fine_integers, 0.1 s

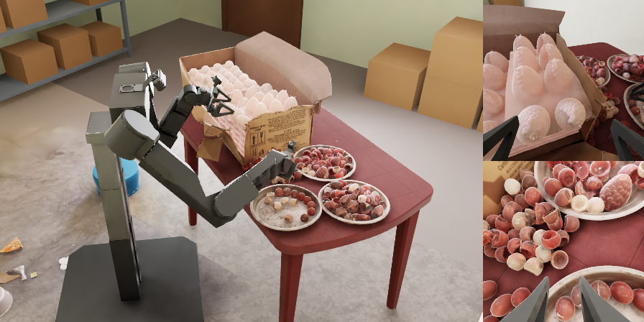R 550 -8 85, 34 54 -77, 77 -63 -9, 32. L 360 240 264, 93 1 -37, 0 -100 -1, 99. Camera 172 -1542 1217, 11 82 -56, 99 -13 0
54991,-778,8485,-24150,-10976,-8021,3182,35978,23970,26404,-25950,12,-17544,9934

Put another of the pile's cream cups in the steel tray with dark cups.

55323,2830,9155,-23731,-10635,-8571,3153,35978,23970,26404,-25950,12,-17544,9932
